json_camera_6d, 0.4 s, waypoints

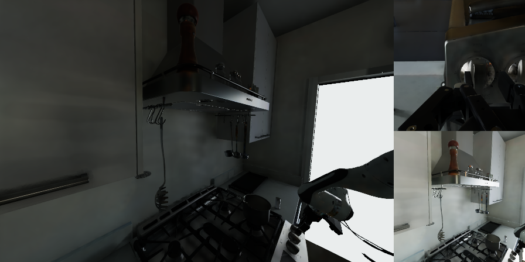R 603 576 725, -27 90 34, -72 5 -70, 39. Camera 677, 2 -100 -9
{"arm": {"position": [0.603, 0.576, 0.725], "rotation": [0.646, 0.430, -0.631, -0.715, 0.051, -0.697], "gripper": 0.039}}

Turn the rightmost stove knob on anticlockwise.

{"arm": {"position": [0.598, 0.589, 0.740], "rotation": [0.648, 0.442, -0.620, -0.708, 0.051, -0.704], "gripper": 0.039}}
